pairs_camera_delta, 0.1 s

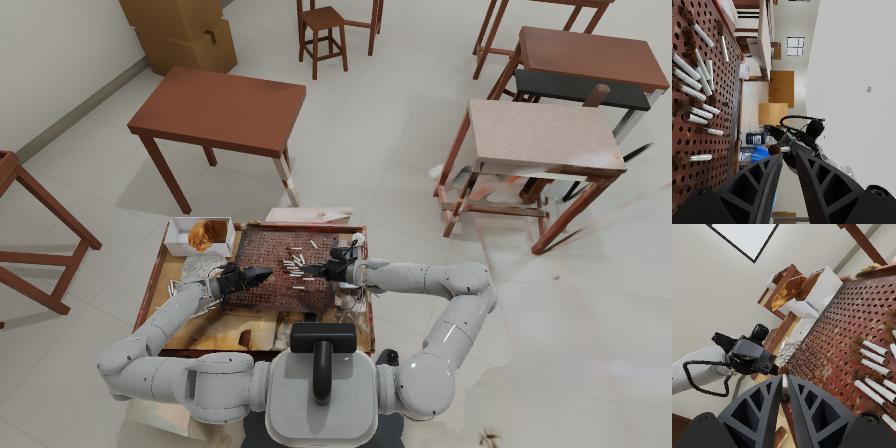R -110 155 1188, -96 -6 26, 26 -2 97, 6. L -224 160 1188, 94 -29 21, 0 -58 -82, 21. Camera 1255, 2 -56 -83

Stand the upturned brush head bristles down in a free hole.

R: position x=+18 y=-12 z=+2 rotation rx=+0.2 ry=+7.6 rz=-5.1 grip=-6 | L: position x=-26 y=-2 z=-1 rotation rx=+0.1 ry=-0.6 rz=+0.3 grip=+1
